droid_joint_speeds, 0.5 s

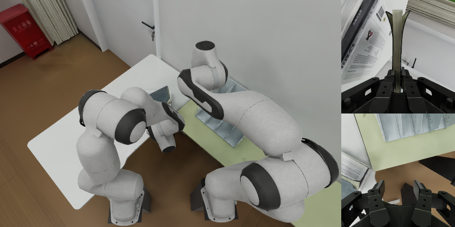R joints 13 -24 4 -136 1 111 31, 396 -122 376, -1 -2 -100, -86 -51 2, 50. L joints -12 13 -24 -154 126 110 35, 475 95 168, 93 24 -27, 14 46 88, 8. Camera -141 27 1154, 50 -2 -86, -3 -100 1

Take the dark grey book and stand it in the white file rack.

[0.09, 0.33, 0.06, 0.40, -0.01, -0.08, -0.34, 0.41, 0.01, -0.23, -0.04, 0.01, -0.23, 0.30, -0.23, 1.00]
